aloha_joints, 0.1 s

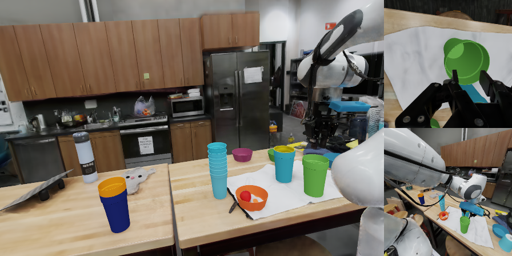R joints -11 -26 -18 -146 -2 119 -27, 343 -179 201, -1 12 -99, 0 99 12, 39. Camera -215 454 491, 94 -24 -24, -27 -96 -9
[-0.201, -0.451, -0.319, -2.554, -0.034, 2.081, -0.479, 0.45]

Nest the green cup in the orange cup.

[-0.218, -0.426, -0.341, -2.553, -0.059, 2.120, -0.507, 0.44]
